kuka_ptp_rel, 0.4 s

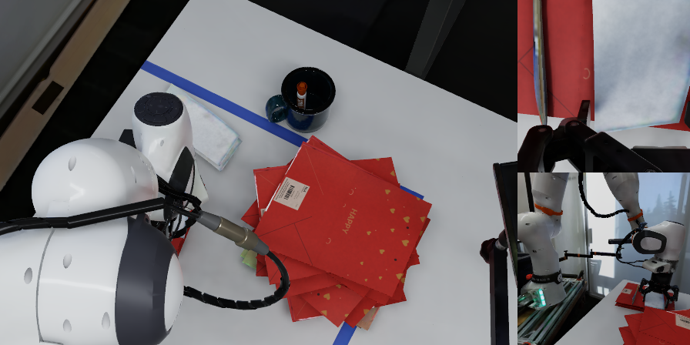R joints 6 21 -4 -135 4 151 99, 480 22 40, -10 2 -99, 98 -18 -10, 88. Camera 50 -183 1251, 40 5 -91, 12 -99 0

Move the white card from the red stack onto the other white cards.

PTP_REL {A1 1.08, A2 -0.43, A3 -0.66, A4 -2.83, A5 -0.68, A6 5.55, A7 0.95}
GRIP(84.0)
